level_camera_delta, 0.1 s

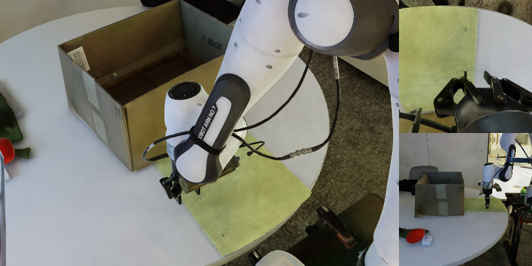R -32 831 610, 0 100 -2, -85 -1 -53, 54. Camera 881, 0 70 71, 100 0 0

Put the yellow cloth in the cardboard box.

R499502503502500499499
